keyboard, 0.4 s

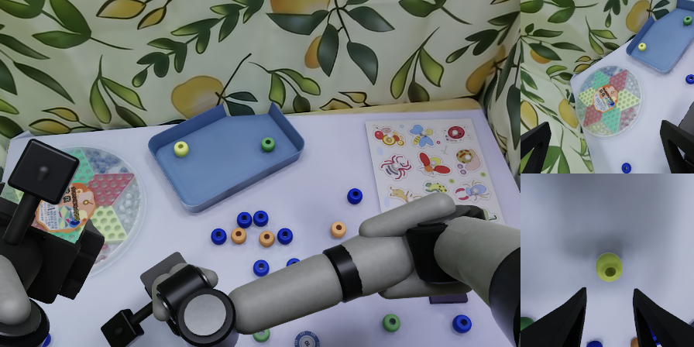R -122 767 242, -9 99 12, -59 -15 79, 38. L -225 459 243, -8 59 80, 87 43 -23, 89. Camera 827, 0 85 53, 100 0 0

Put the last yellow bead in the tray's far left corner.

R> f8 s2
